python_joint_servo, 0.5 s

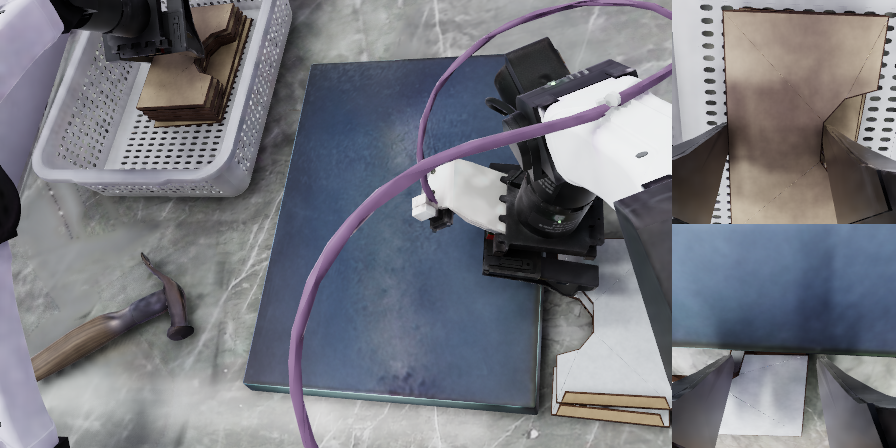R joints 23 105 66 -45 -16 -66, 297 -159 20, -2 30 -95, 100 1 -1, 62. L joints 2 138 121 -38 2 1, 579 330 59, 57 -1 -82, 1 -100 2, 67. Camera -19 -189 717, 43 33 -84, 13 -95 -30
right.servo_j([0.398, 1.836, 1.154, -0.787, -0.279, -1.154])
right.gripper.move(0.062)
left.servo_j([0.042, 2.412, 2.105, -0.666, 0.035, 0.015])
left.gripper.move(0.067)

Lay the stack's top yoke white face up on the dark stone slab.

right.servo_j([0.398, 1.840, 1.151, -0.784, -0.281, -1.153])
right.gripper.move(0.022)
left.servo_j([0.042, 2.412, 2.111, -0.671, 0.038, 0.015])
left.gripper.move(0.080)
